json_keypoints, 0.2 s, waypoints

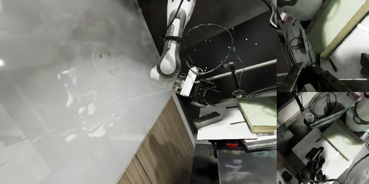R 286 12 150, -72 -15 -68, 46 63 -63, 72. Camera 226 604 444, 62 -76 -18, -74 -50 -44
{"arm": {"points": [372.0, 30.5, 231.5, 264.8, -16.8, 178.8, 306.9, 41.2, 121.2]}}

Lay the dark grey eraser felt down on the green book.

{"arm": {"points": [425.5, 63.4, 216.2, 333.7, -5.1, 158.1, 343.0, 77.1, 118.8]}}
